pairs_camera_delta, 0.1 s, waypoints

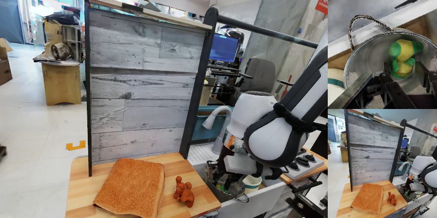R 199 271 562, -16 91 38, -99 -15 -6, 44. Camera 514, 15 -91 -38

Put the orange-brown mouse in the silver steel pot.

position x=+5 y=-45 z=-21 rotation rx=-0.1 ry=+0.2 rz=-0.4 grip=+1
